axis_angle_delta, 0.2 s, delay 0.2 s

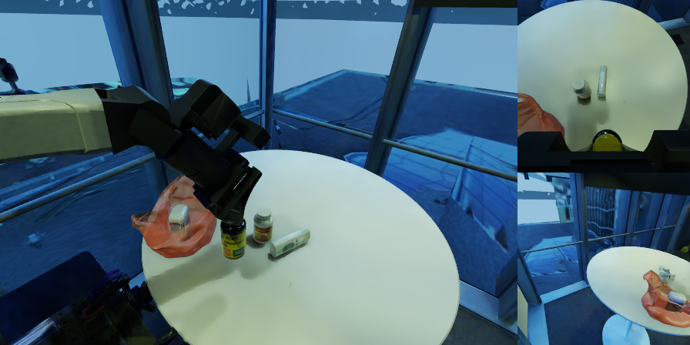R 395 -93 228, 62 -13 -77, -20 -98 0, 35. Camera 151 -358 553, 65 54 -54, 65 -76 4

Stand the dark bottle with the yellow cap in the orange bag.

position: 2.0 6.6 2.0; rotation: -0.02 -0.28 0.96 7.6; gripper: 0.0
